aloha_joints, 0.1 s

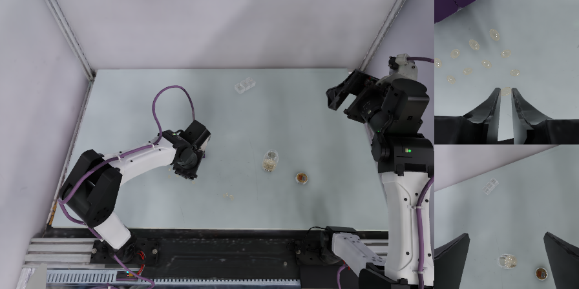R joints -3 57 78 -40 -6 21, 303 -293 382, 95 5 -32, -8 -92 -37, 85. L joints -39 94 58 -40 -6 -16, 241 120 51, 26 -9 -96, -37 -93 -1, 12. Camera -177 14 963, 51 2 -86, 1 -100 -1
[-0.676, 1.636, 1.020, -0.697, -0.098, -0.282, 0.14, -0.055, 0.998, 1.369, -0.702, -0.111, 0.367, 1.00]

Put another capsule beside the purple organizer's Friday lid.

[-0.437, 1.580, 0.989, -0.704, -0.093, -0.266, 0.00, -0.055, 0.998, 1.369, -0.702, -0.111, 0.367, 1.00]
